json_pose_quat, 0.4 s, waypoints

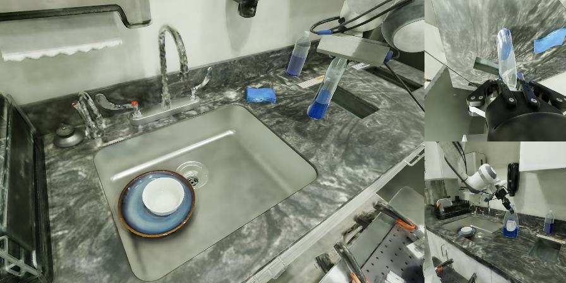R 523 -165 210, 19 -52 -83, 93 36 -1, 34. Camera 253 533 479, 54 -47 -70, -60 -80 7
{"arm": {"position": [0.523, -0.165, 0.210], "rotation": [0.236, 0.540, 0.790, -0.169], "gripper": 0.034}}

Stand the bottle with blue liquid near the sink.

{"arm": {"position": [0.458, -0.123, 0.213], "rotation": [0.269, 0.437, 0.847, -0.139], "gripper": 0.000}}
